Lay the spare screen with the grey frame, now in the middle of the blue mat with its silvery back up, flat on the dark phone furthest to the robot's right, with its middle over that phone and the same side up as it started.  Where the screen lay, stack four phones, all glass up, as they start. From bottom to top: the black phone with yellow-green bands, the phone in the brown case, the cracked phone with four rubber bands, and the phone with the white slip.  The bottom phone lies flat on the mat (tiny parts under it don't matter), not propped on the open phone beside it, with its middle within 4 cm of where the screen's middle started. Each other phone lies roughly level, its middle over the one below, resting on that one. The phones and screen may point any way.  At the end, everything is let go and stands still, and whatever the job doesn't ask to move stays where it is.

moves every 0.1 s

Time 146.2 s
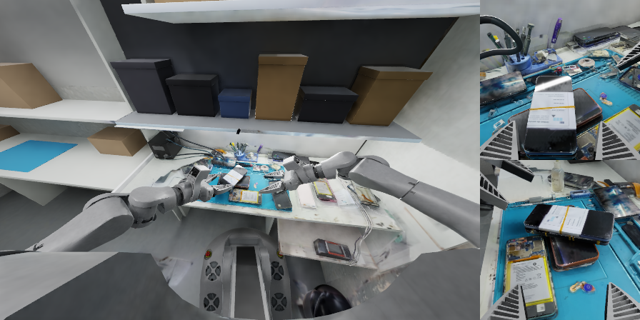C541 R524634357426563525533500594090e617571256 L476624354548555569579507440086e382560231 E500542

hold
hold
hold
hold
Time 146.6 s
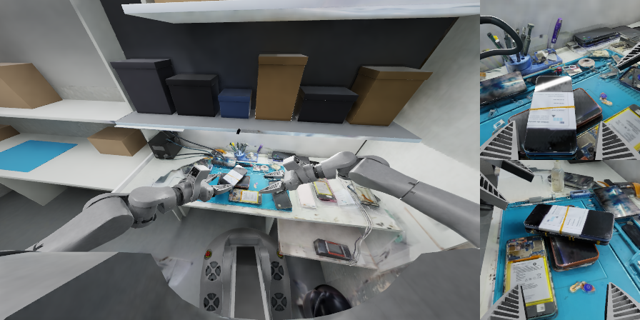C541 R524634357426563525533500594090e617571256 L476624354548555569579507440086e382560231 E500542

hold
hold
hold
hold
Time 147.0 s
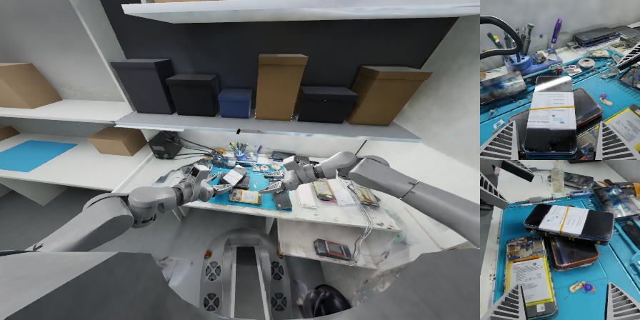C541 R524634357426563525533500594090e617571256 L476624354548555569579507440086e382560231 E500542

done
